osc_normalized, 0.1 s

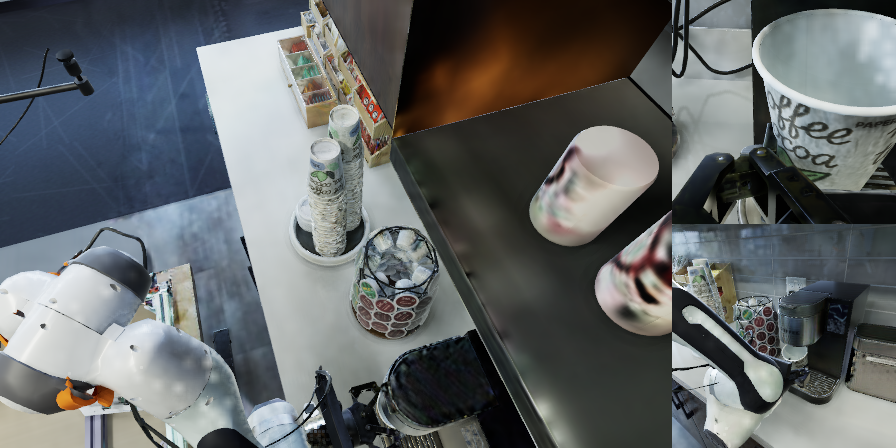R 589 -288 94, 99 6 -12, 6 -100 2, 69. Camera 420 -375 1054, 14 50 -86, 96 -28 -1

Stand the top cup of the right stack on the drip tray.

[0.001, 0.003, -0.001, 0.000, 0.000, 0.000, -0.56]
